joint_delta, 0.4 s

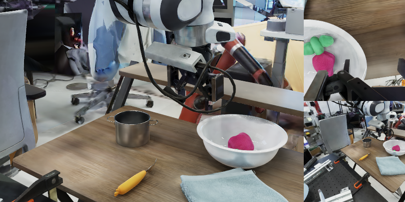R joints 17 42 -15 -97 18 146 0, 710 48 117, 14 3 -99, 11 99 4, 78. Camera -37 -376 459, 75 56 -36, 60 -80 0

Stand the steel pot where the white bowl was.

R583516468544496423694501
